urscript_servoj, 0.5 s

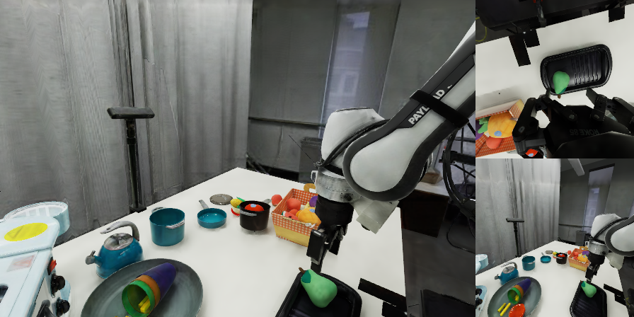R joints -6 -2 -4 -154 2 152 -1, 407 -72 122, -1 1 -100, 17 98 1, 88. Camera 329 422 488, 54 -80 -27, -82 -57 5
servoj([-0.1014, -0.0346, -0.0761, -2.6793, 0.0277, 2.6477, -0.0164])
rq_move(0)

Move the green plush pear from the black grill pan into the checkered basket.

servoj([-0.1146, 0.0125, -0.0905, -2.6883, 0.0169, 2.7165, -0.0508])
